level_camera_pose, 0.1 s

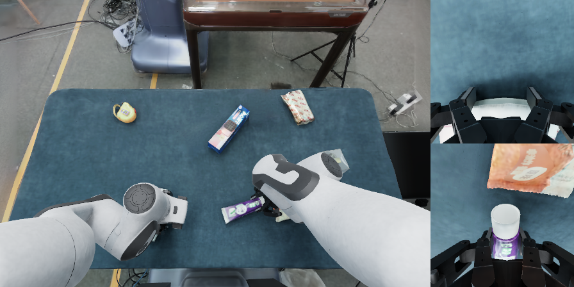R 150 834 126, -40 90 -14, 32 0 -95, 31. L -164 858 90, 0 100 0, -14 0 -99, 70. Camera 874, 0 92 39, 100 0 0
R537708282460590486532500405031 L459714272500600500486500401070

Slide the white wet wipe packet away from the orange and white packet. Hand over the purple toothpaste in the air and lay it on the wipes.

R532702283460590486533500406000 L452714274500600500478500403070
